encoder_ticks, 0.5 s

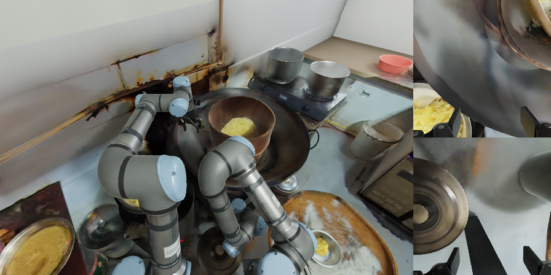R joints -50 -145 -152 9 89 49, 230 -236 535, -22 -21 -95, -12 -96 24, 82. L joints -93 -115 -72 -83 86 14, 660 59 1006, 1 -7 -100, -31 -95 6, 75. Camera -101 -38 1747, 69 1 -72, -1 -100 -3
1481,393,322,2154,3061,2601,82,985,744,1231,1103,3031,2208,75

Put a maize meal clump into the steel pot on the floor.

1613,137,499,2343,3176,2686,87,1138,780,955,1318,3023,2392,75
